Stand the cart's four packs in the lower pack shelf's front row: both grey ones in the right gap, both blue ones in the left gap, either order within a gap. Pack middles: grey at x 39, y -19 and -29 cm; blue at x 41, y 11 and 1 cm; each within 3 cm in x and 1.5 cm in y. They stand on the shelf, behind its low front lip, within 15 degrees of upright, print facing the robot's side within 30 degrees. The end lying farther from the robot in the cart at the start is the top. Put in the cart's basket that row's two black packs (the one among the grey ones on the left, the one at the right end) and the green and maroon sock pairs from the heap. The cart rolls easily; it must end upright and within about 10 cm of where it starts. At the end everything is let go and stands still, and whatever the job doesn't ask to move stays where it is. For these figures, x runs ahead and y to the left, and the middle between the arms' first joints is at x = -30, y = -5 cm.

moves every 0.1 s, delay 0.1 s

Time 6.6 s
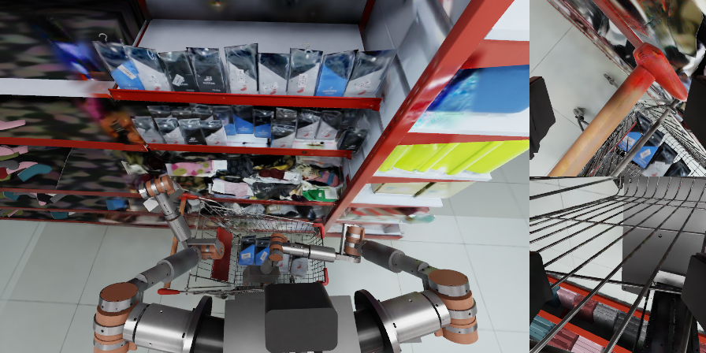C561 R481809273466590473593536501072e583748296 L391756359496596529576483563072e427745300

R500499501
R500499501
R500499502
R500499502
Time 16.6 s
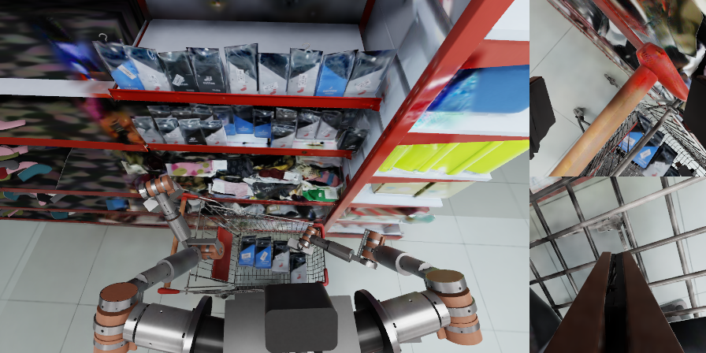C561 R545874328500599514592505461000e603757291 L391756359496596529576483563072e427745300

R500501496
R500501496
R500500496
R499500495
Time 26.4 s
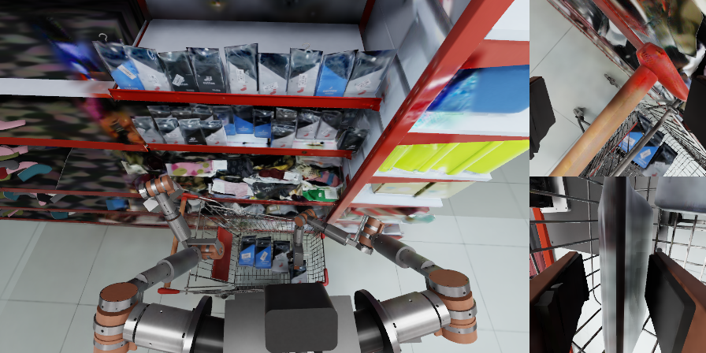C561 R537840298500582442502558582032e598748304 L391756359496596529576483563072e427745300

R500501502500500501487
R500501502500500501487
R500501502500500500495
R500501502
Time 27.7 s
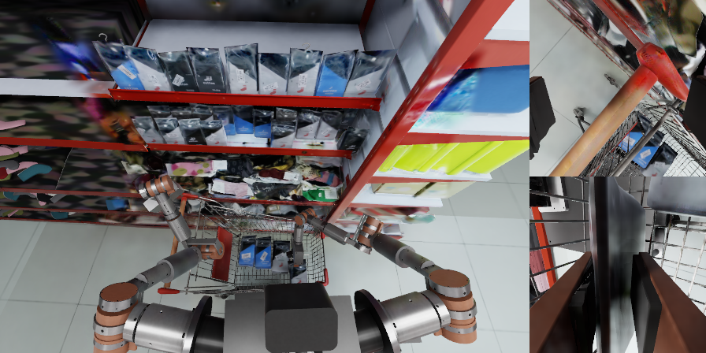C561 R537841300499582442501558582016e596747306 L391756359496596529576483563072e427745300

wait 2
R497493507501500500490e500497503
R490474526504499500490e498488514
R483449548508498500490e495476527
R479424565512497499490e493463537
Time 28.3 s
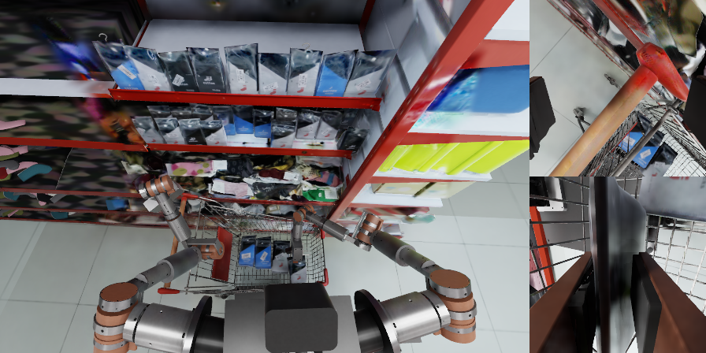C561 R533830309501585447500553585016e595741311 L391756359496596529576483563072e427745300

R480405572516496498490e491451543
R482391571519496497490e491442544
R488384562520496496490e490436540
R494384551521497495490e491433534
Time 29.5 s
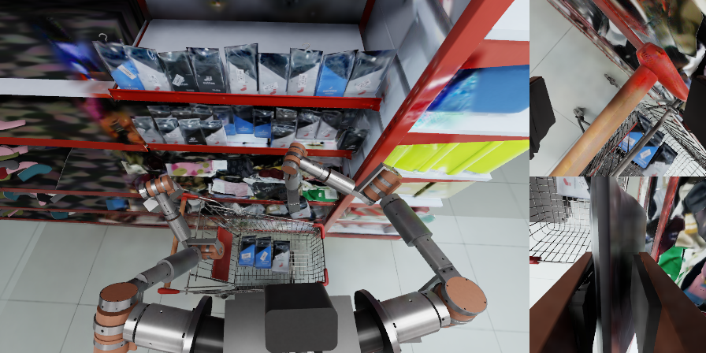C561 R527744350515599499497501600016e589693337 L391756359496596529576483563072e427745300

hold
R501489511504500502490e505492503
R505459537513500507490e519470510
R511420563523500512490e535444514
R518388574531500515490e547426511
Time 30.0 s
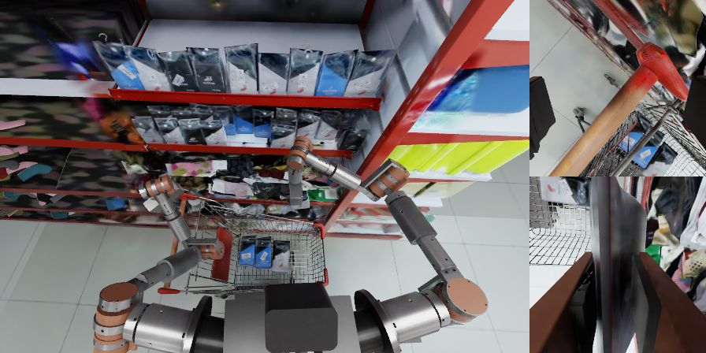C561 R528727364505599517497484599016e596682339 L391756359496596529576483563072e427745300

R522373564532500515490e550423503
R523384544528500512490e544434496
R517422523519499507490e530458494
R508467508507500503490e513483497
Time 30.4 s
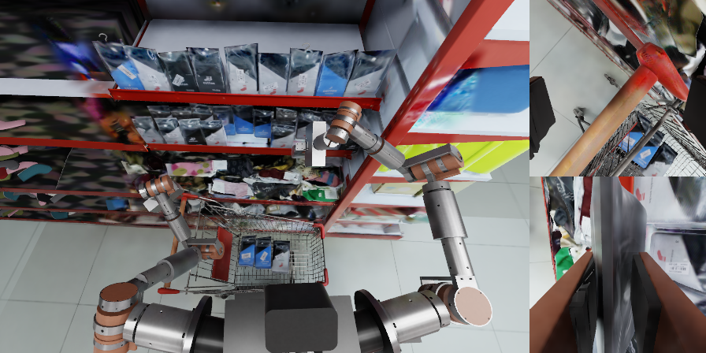C561 R535686383488586550503450587016e611659341 L391756359496596529576483563072e427745300

R502493502
hold
hold
hold
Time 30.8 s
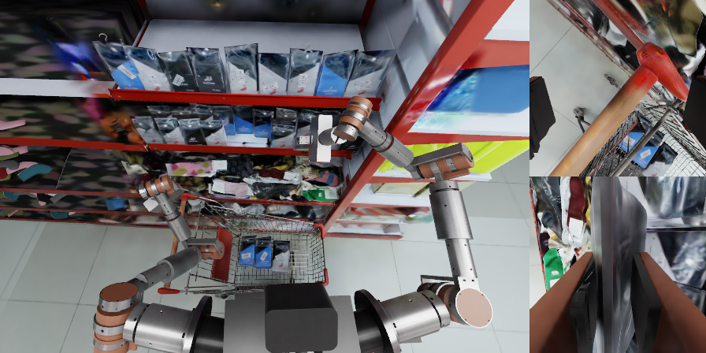C561 R536681384487584553503447585016e614656341 L391756359496596529576483563072e427745300

R500502505500500500506
R501504510
R502505512
R502505512500499500506
R501505512
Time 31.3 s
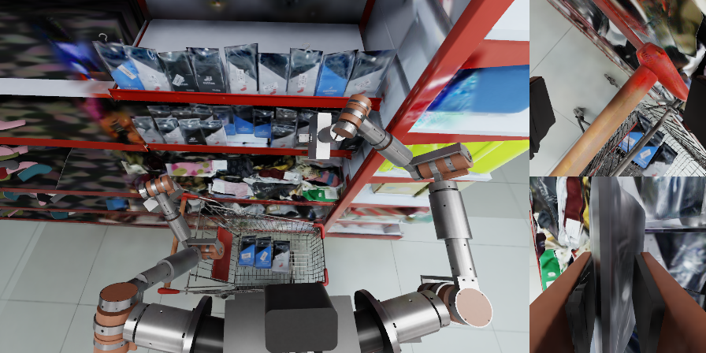C561 R536683388486584553503447585017e614656341 L391756359496596529576483563072e427745300

R501505512
R501505512
R502505512
R502507509
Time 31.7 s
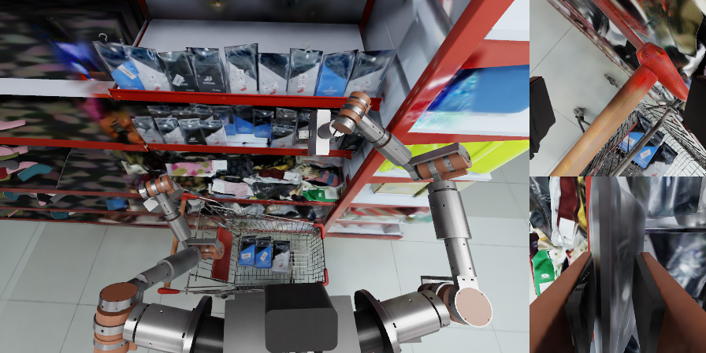C561 R536685394486584553503447585017e614658341 L391756359496596529576483563072e427745300

R501508507500500501500
R500505504
R501506501
R500508501
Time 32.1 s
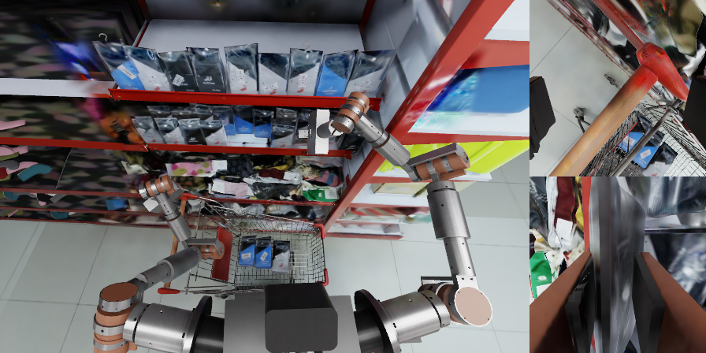C561 R536687396485584553503447585017e615660342 L391756359496596529576483563072e427745300

R500508501
R500507501
R501507501
R501506500
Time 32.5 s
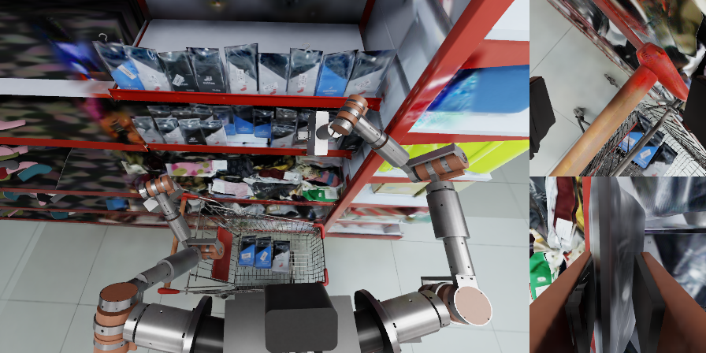C561 R536691396485584552503447585017e615662342 L391756359496596529576483563072e427745300

R500505500
R500505501
R500505501
R500505500
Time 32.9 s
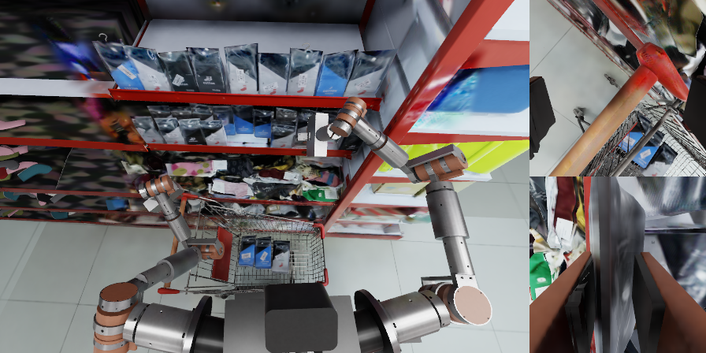C561 R536693396485584552503447585017e616663342 L391756359496596529576483563072e427745300

R500504500
R500503500
R500503500
R500503501
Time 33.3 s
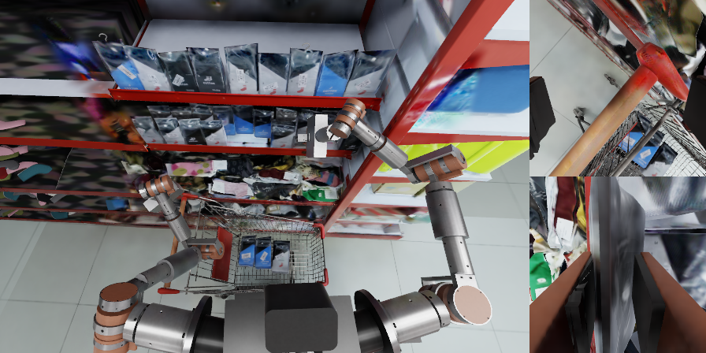C561 R536694396485584552503447585017e616664342 L391756359496596529576483563072e427745300

R501503501
R500503500
R500502500
R500502500
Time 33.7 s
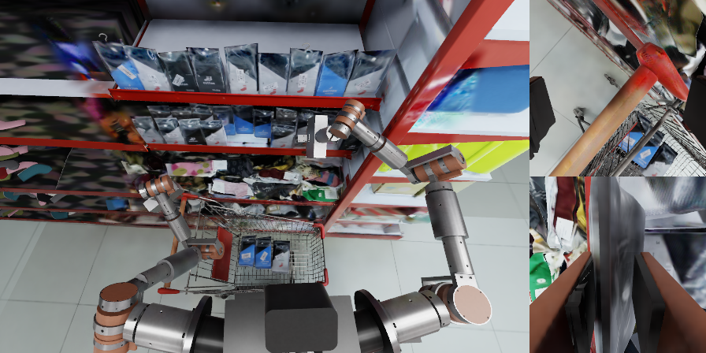C561 R536695396485584552503447585017e616664342 L391756359496596529576483563072e427745300

R500503500
R500503500
R501503501
R500502501
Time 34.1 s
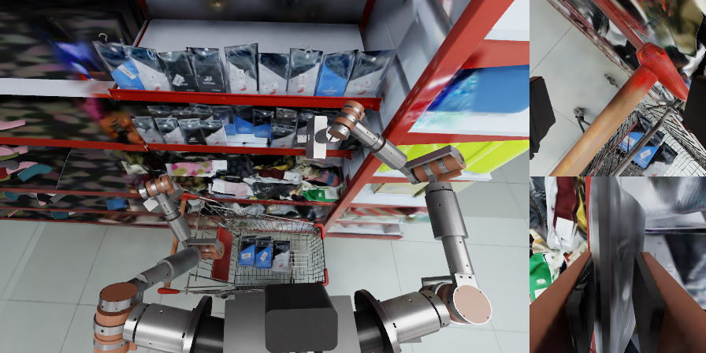C561 R536696397485584553503447585017e617665342 L391756359496596529576483563072e427745300

R500502500
R500503500
hold
hold
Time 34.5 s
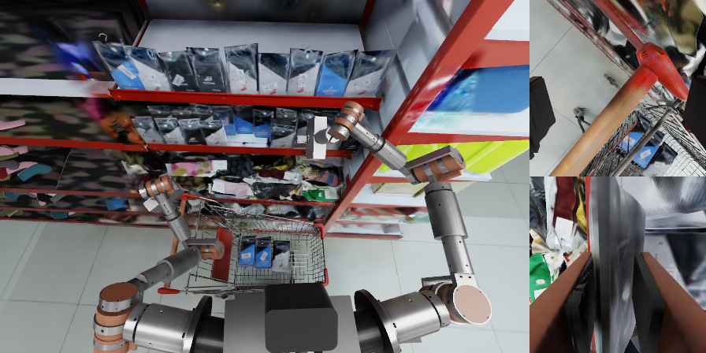C561 R536697397485584553503447585017e617665342 L391756359496596529576483563072e427745300

hold
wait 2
R500500502500500500514
R501500504500500500507
R501496508504500500509
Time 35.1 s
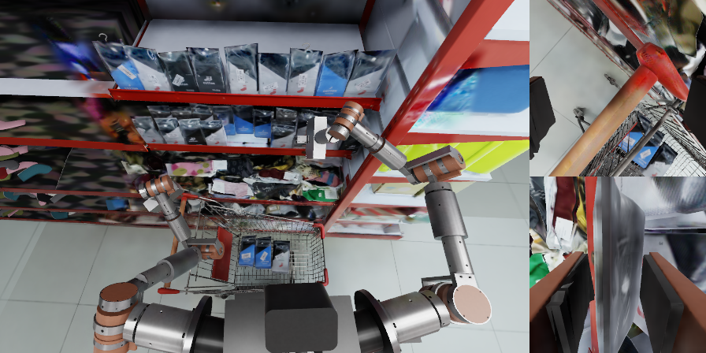C561 R536697397485584553503447585026e617666342 L391756359496596529576483563072e427745300

R501493511508500499508
R501492510511500499510
R501491510514500499507
R501492510514500499509
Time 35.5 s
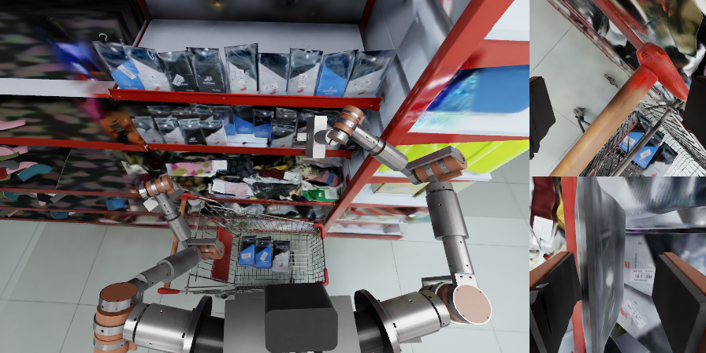C561 R536694402485574565502434575042e619666342 L391756359496596529576483563072e427745300

R501492510514500499507
R501494512512500499500
R501497513510500499500
R502498513509500499500
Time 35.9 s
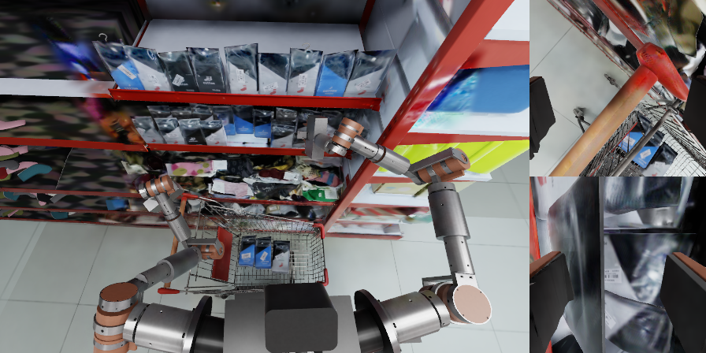C561 R536691407485561578502422562048e621666342 L391756359496596529576483563072e427745300

R502497512509500499500
R501497513509500499506
R501498513508500500506
R501499513507500500500
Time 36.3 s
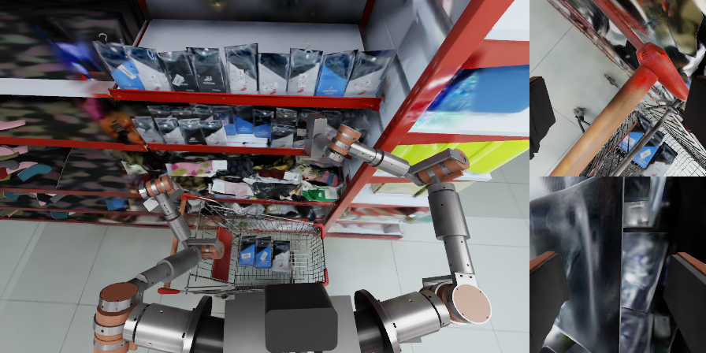C561 R537689412486552584501415552053e622668342 L391756359496596529576483563072e427745300

R502500513507500499500
R501500512506500499500
R501500511505501500500
R500498502
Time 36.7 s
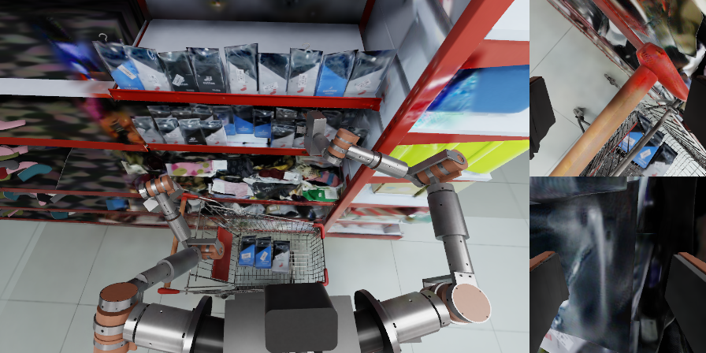C561 R537689418486542590501410543054e623670342 L391756359496596529576483563072e427745300

R500498493
R499497492499500500500
R499497493
R499497493
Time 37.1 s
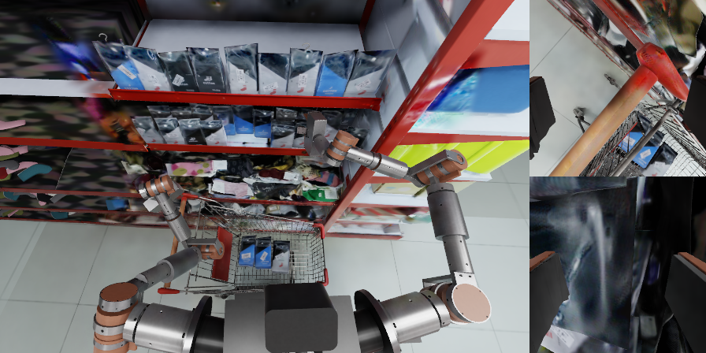C561 R537688415487543589501410543054e623670342 L391756359496596529576483563072e427745300

R500498494
R499498495499499500500
R499498495
R500497496
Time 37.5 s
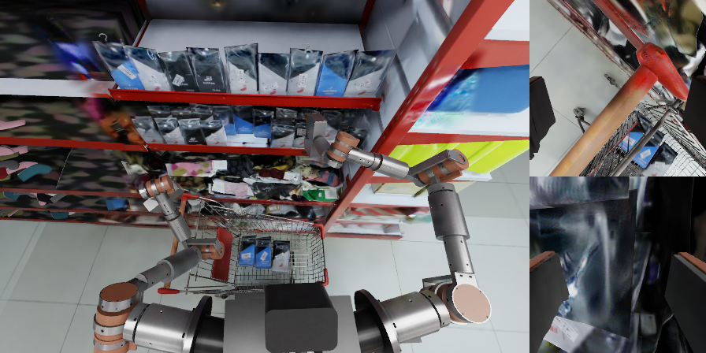C561 R537688413486544589501410544054e623669342 L391756359496596529576483563072e427745300

R500498496
R500498496
R500499496
R500499497
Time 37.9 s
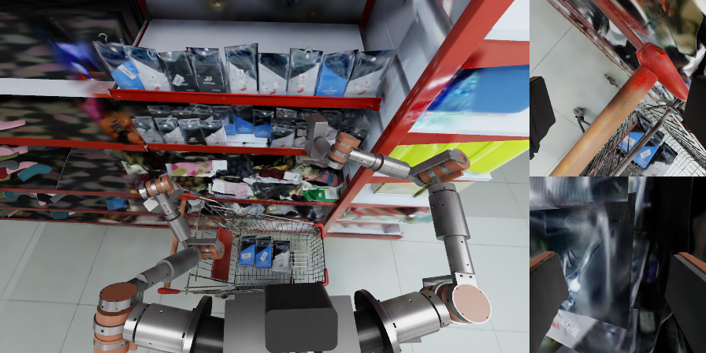C561 R537687411486544589501410544054e623668342 L391756359496596529576483563072e427745300

R500499498
R500499498499501500500
R499499498
R499498498
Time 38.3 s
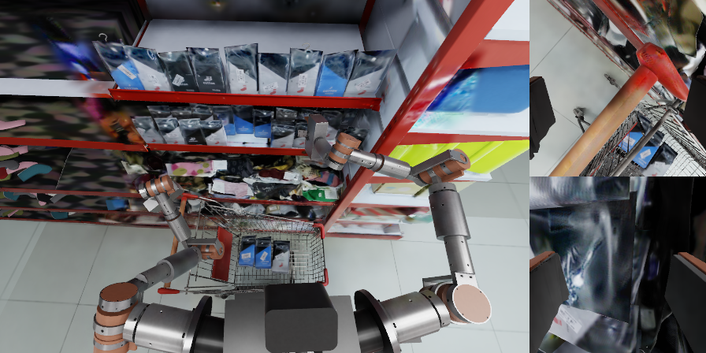C561 R537686410486544589501411545054e623668342 L391756359496596529576483563072e427745300

R500499498
R500499498
R499499497
R500499497
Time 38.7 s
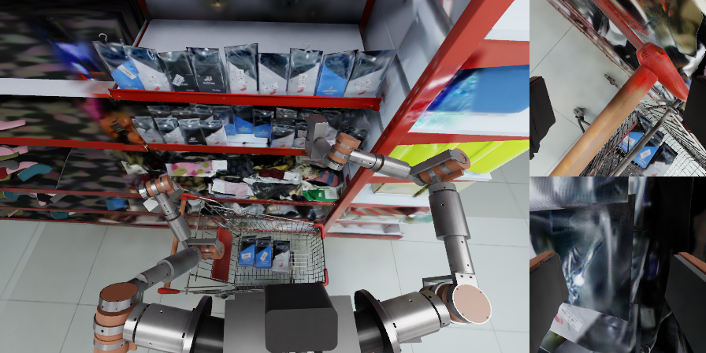C561 R537686409487544589501411545054e623667342 L391756359496596529576483563072e427745300

R500499498
R500499498
R499499498
R499499498
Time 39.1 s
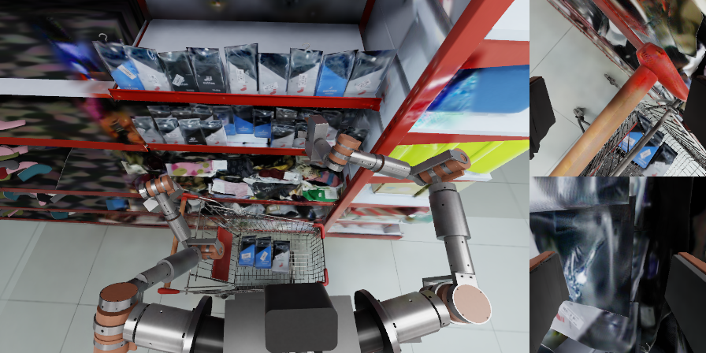C561 R537686408487544589501411545054e623667342 L391756359496596529576483563072e427745300

hold
hold
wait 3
R497511496497500501500e498506501
R488540484493502503500e488522503
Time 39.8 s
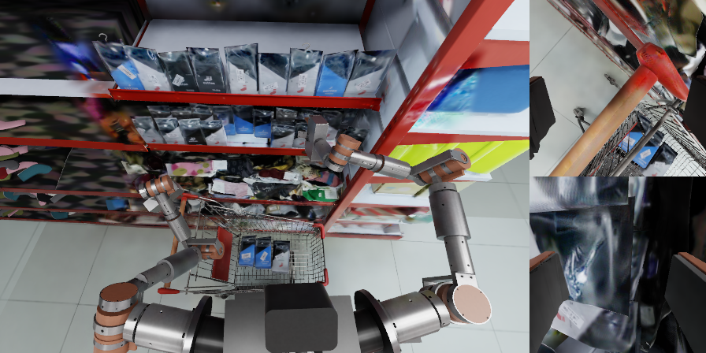C561 R537686408487545588502411545054e622669342 L391756359496596529576483563072e427745300

R478576467488505506500e476544503
R471601448483507508500e467563500
R469612429480509509500e462575492
R470609416479511510500e461580483
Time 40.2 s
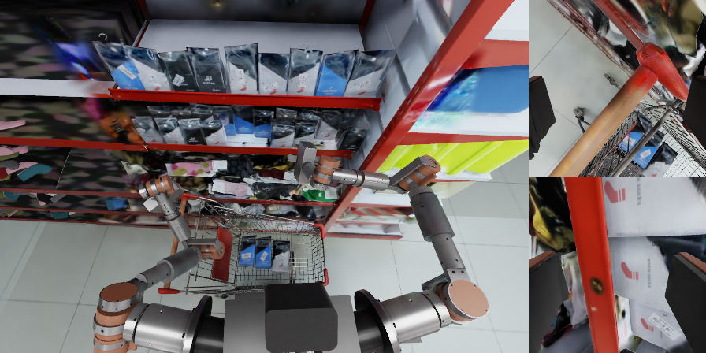C561 R529718391490560579515422561054e612687341 L391756359496596529576483563072e427745300

R474596410480511510500e463577475
R480577414483511510500e469567471
R486555429486510507500e477551472
R493531456491506504500e485531481
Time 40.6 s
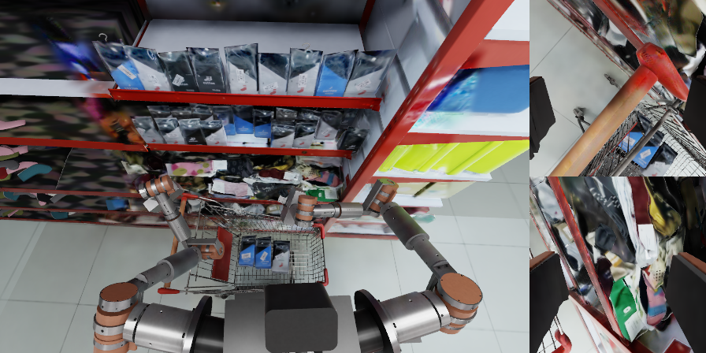C561 R520757352493580560538446575054e598716332 L391756359496596529576483563072e427745300

R496512482497502502500e495512492
R499503497
hold
hold
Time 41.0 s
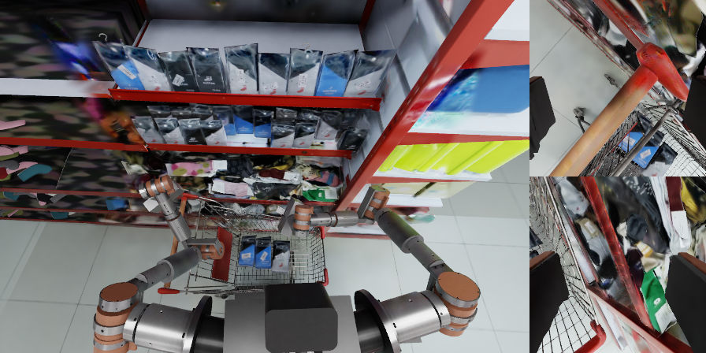C561 R519760348493581558541449576054e595723327 L391756359496596529576483563072e427745300

hold
R498505499498502502500e500504498
R491519499496507507500e500515491
R485538498493514513500e500529481
R481557494489521518500e501541470
R482573490486526520500e501548460
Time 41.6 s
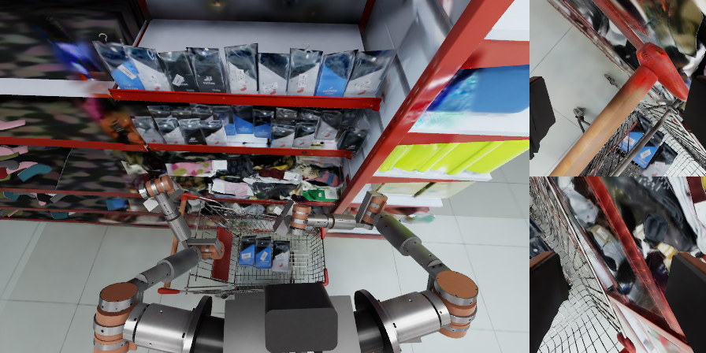C561 R514770348489584553559462571054e596730322 L391756359496596529576483563072e427745300

R487587483485530520500e502551451
R494597475484532519500e503550444
R502601466484532516500e503546439
R510599458485531512500e503539438
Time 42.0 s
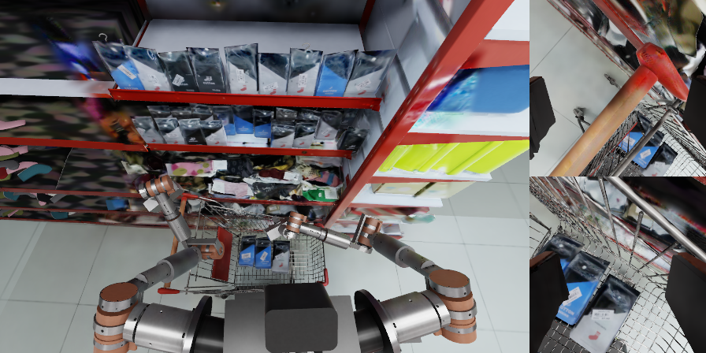C561 R509806341484590540591498541054e597749302 L391756359496596529576483563072e427745300

R514592450486528509500e503531441
R516578449488523507500e503523448
R515559456491517504500e503515460
R510535471494510502500e501508476
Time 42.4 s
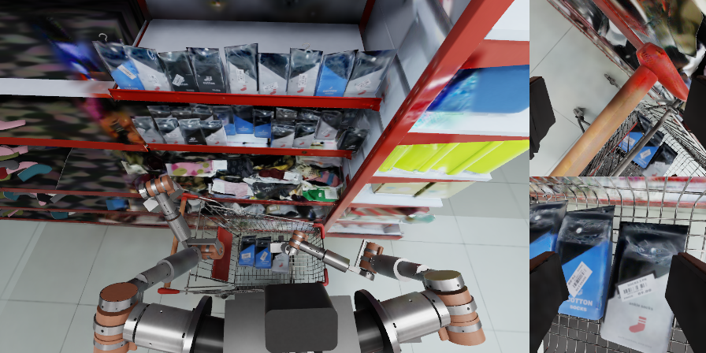C561 R516844321486595528599515499054e599761280 L391756359496596529576483563072e427745300

R504513488498504501500e500503490
R501503497
hold
hold
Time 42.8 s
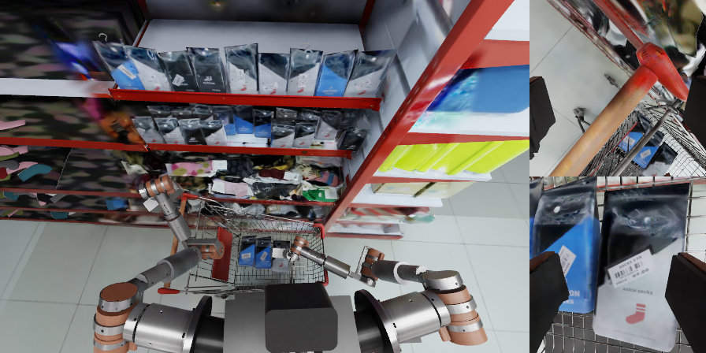C561 R517847318486595527599516495054e599763275 L391756359496596529576483563072e427745300

hold
hold
R500505499496500500460
R501510498493500499460
R502511498492500499465
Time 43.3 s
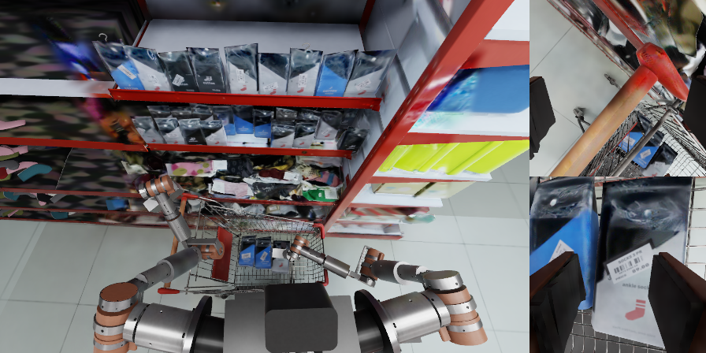C561 R517849317487597522599515494019e598762276 L391756359496596529576483563072e427745300

R500511498492501500482
R501512498492501500500
R501512498492500500500
R501512498492501500500
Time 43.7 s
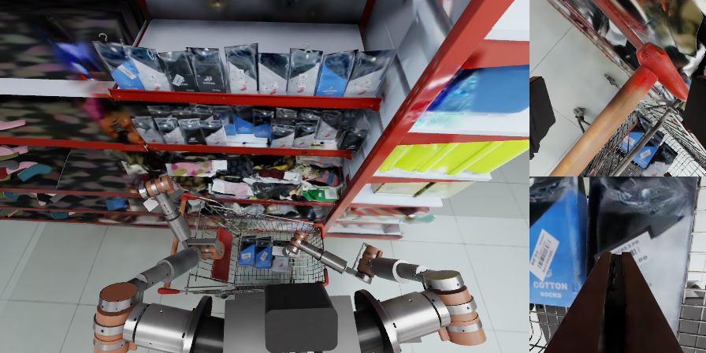C561 R517854316488599511599513492000e595761279 L391756359496596529576483563072e427745300

R500511498492501500500
R500511498492501500500
R501511498492501500500
R501511498492500500500
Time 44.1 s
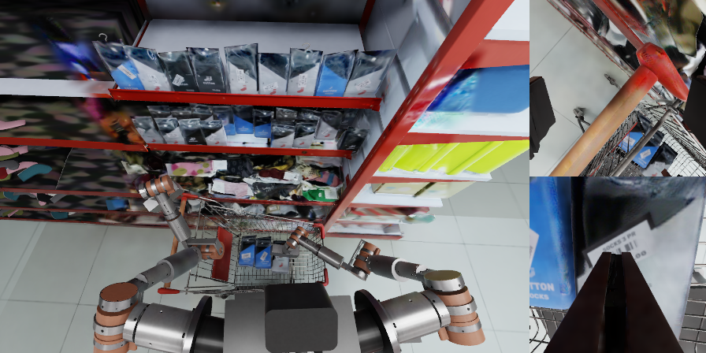C561 R518860315488599498599512489000e590758283 L391756359496596529576483563072e427745300

R500511498492500500500
R500511498492501500500
R500511498492501499500
R500511500496501500500
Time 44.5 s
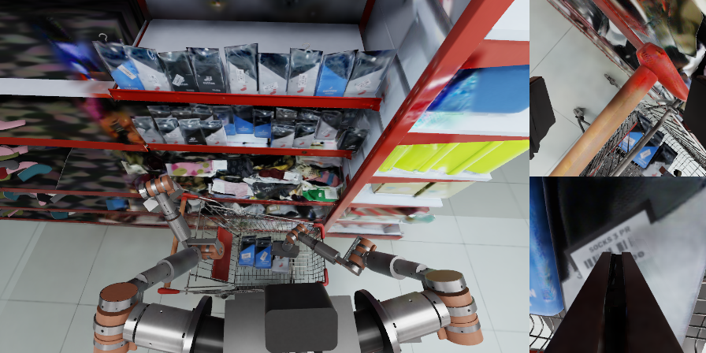C561 R519865314490598486599509488000e584754287 L391756359496596529576483563072e427745300

R499509501
R503506496499499498500
R505502493499498495500e493494505
R504499491500498495500
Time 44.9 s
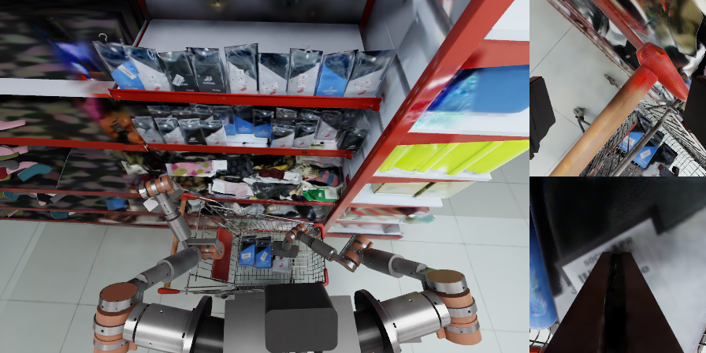C561 R519867313492599485599507488000e580751289 L391756359496596529576483563072e427745300

R504499489499498495500
R505500487499498495500
R504500487499498495500
R502500492
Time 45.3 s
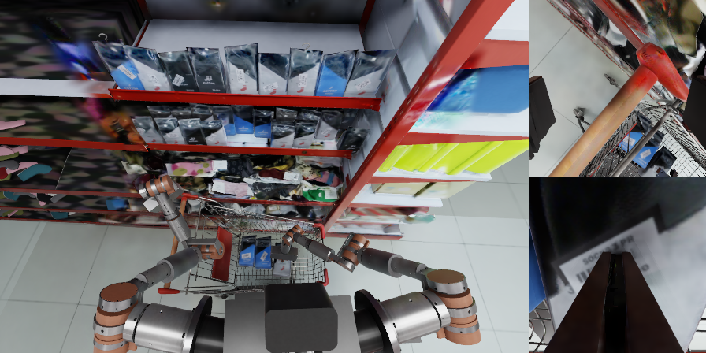C561 R521867308499599484600499491000e578751289 L391756359496596529576483563072e427745300

R501500492500499498500
R503500488500499496500
R502500490500499497500
R501500490499499498500
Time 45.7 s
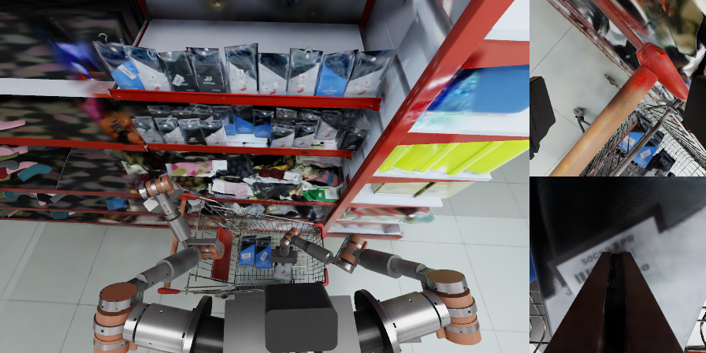C561 R522867305503599484600496492000e577751287 L391756359496596529576483563072e427745300

R502500487499499497500
R502500490500499497500
R501501490500499498500
R501501488500499498500
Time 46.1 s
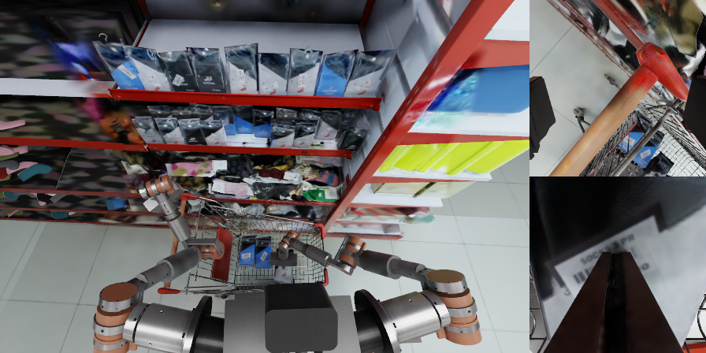C561 R522867300507598484599492493000e576751285 L391756359496596529576483563072e427745300

R501500487499499498500
R501500489
R501500490
R501501491
